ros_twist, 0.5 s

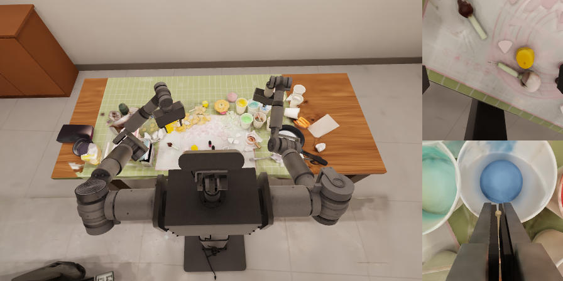R 679 -333 128, 24 -9 -97, -37 -93 0, 1. L 474 205 224, -5 -2 -100, 46 -89 0, 79. Camera -170 -6 1255, 48 1 -88, -2 -100 -2

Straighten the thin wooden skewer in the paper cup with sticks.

right_twist: {linear: {x: 0.007, y: -0.011, z: 0.058}, angular: {x: -0.10, y: -0.24, z: -0.06}}
right_gripper: {position: 0.000}
left_twist: {linear: {x: 0.000, y: 0.000, z: 0.000}, angular: {x: 0.00, y: 0.00, z: 0.00}}
left_gripper: {position: 0.080}
